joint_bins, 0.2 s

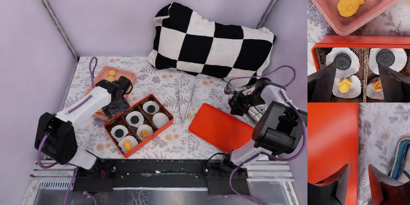R joints -27 95 64 -54 -30 -82, 290 -388 73, 28 42 -86, 84 -54 2, 34. L joints -26 88 66 -61 -19 -63, 257 212 106, 26 27 -93, 62 -78 -5, 66. Camera -123 11 857, 51 2 -86, 1 -100 -2

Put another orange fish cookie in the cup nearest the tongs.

128 128 128 128 128 128 96 145 129 127 137 133 152 187
